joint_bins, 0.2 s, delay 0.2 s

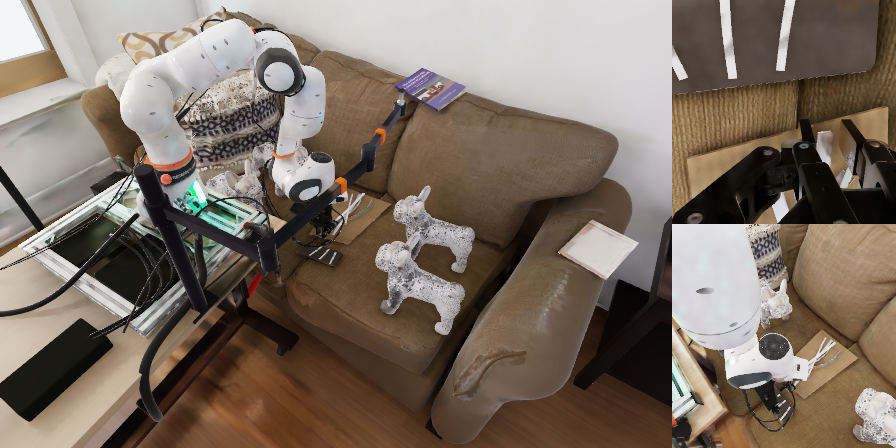R joints -45 64 -2 -124 -23 188 -22, 308 -292 48, -1 2 -100, 4 100 2, 25. Camera -531 -898 1138, 59 38 -71, 55 -84 0

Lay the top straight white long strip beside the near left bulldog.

128 128 128 128 128 128 128 0
